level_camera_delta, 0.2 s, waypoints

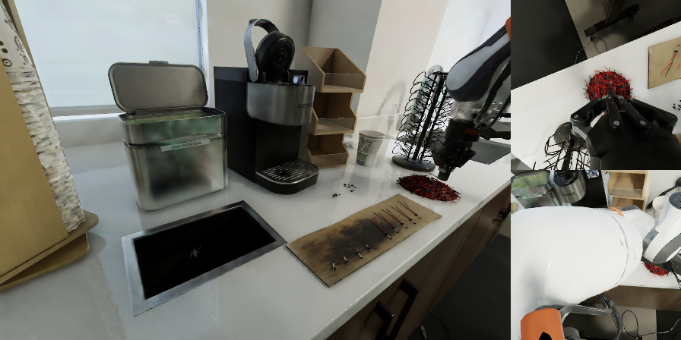R 566 271 593, 0 100 1, -98 0 -20, 5. Camera 331, 2 42 91, 100 -4 0

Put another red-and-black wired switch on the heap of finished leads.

R499501500499500500495
